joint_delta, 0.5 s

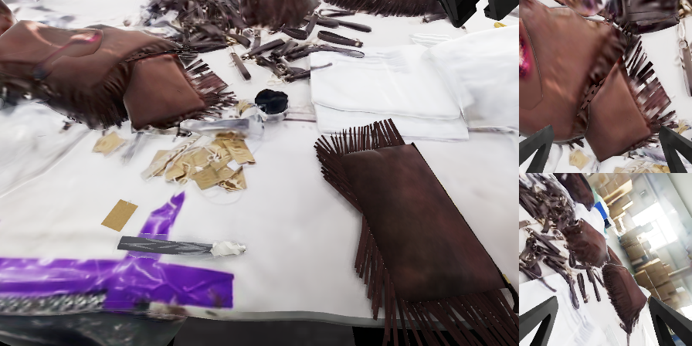R joints -100 66 93 -132 -34 -18 45, 551 -188 296, 94 34 -10, 26 -48 84, 85. L joints 115 -37 -114 71 112 36 -73, 704 300 222, 28 3 -96, 11 -99 0, 99. Torso joints 160. Base. Camera 218 23 337, 52 1 -86, 2 -100 0

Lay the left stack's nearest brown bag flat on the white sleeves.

R520428513487562426574501 L461505496496500514524501 B500500499
